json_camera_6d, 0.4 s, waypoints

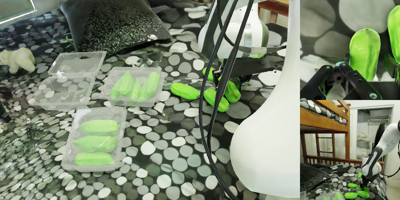R 291 -37 1023, 9 71 70, -99 16 -4, 58. Camera 724, -10 -74 -67
{"arm": {"position": [0.291, -0.037, 1.023], "rotation": [0.141, 0.688, -0.712, -0.986, 0.164, -0.037], "gripper": 0.058}}

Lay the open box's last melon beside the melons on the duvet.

{"arm": {"position": [0.290, -0.036, 1.026], "rotation": [0.140, 0.687, -0.713, -0.986, 0.163, -0.036], "gripper": 0.057}}
